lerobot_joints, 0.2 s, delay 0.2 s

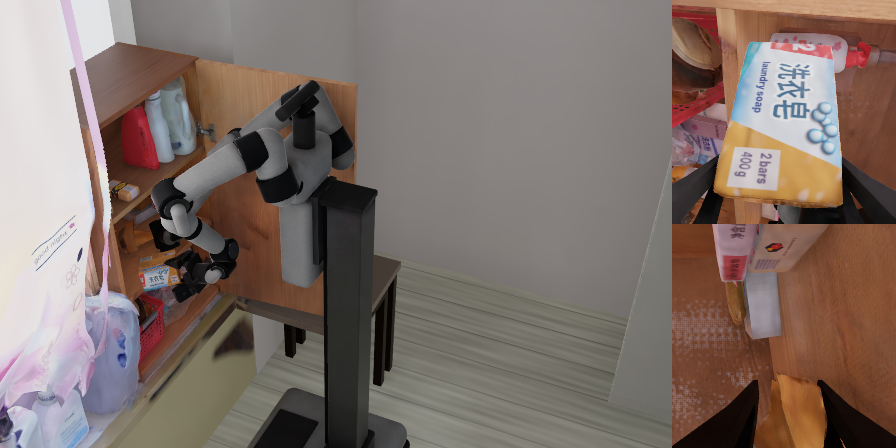R joints -56 -18 -116 -38 -96 -43 -65, 544 -59 34, 82 -46 -34, -30 16 -94, 37. L joints -69 35 -131 -112 -131 -33 -91, 336 156 82, 97 -1 -25, 25 5 97, 67. Camera -838 1714 1545, 32 -76 -56, -92 -39 0
{"right_j1.pos": -55.8, "right_j2.pos": -18.0, "right_j3.pos": -115.7, "right_j4.pos": -37.7, "right_j5.pos": -95.7, "right_j6.pos": -43.2, "right_j7.pos": -64.7, "right_grip.pos": 41, "left_j1.pos": -69.2, "left_j2.pos": 35.4, "left_j3.pos": -130.7, "left_j4.pos": -111.5, "left_j5.pos": -131.2, "left_j6.pos": -33.0, "left_j7.pos": -90.8, "left_grip.pos": 74}

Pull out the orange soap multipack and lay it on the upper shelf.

{"right_j1.pos": -58.7, "right_j2.pos": -16.3, "right_j3.pos": -115.1, "right_j4.pos": -42.5, "right_j5.pos": -92.9, "right_j6.pos": -43.6, "right_j7.pos": -65.5, "right_grip.pos": 43, "left_j1.pos": -69.3, "left_j2.pos": 35.3, "left_j3.pos": -130.8, "left_j4.pos": -111.4, "left_j5.pos": -131.2, "left_j6.pos": -32.9, "left_j7.pos": -90.8, "left_grip.pos": 44}
